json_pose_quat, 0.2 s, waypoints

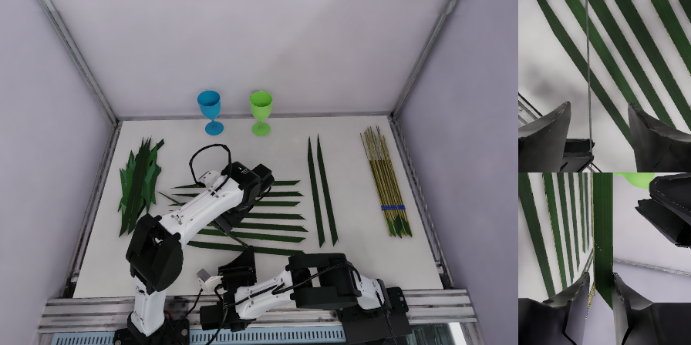R 173 21 94, 98 -3 -22, 22 3 98, 21. L 264 62 135, 26 38 -89, 70 -71 -10, 56. Camera -132 26 985, 54 -7 -84, -14 -99 -1
{"right": {"position": [0.173, 0.021, 0.094], "rotation": [0.458, 0.552, 0.551, 0.427], "gripper": 0.021}, "left": {"position": [0.264, 0.062, 0.135], "rotation": [0.131, -0.904, -0.356, -0.195], "gripper": 0.056}}

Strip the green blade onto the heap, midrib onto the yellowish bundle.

{"right": {"position": [0.180, 0.030, 0.112], "rotation": [0.463, 0.551, 0.513, 0.468], "gripper": 0.016}, "left": {"position": [0.256, 0.076, 0.125], "rotation": [0.156, -0.901, -0.354, -0.195], "gripper": 0.051}}
